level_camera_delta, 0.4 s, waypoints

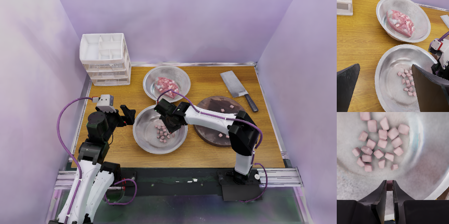R 17 878 399, -20 93 30, 83 -1 56, 9. L -195 717 417, 24 25 94, 94 -30 -16, 86. Camera 965, 0 87 50, 100 0 0

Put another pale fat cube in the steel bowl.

R457505488508505505491 L500500500500500500500
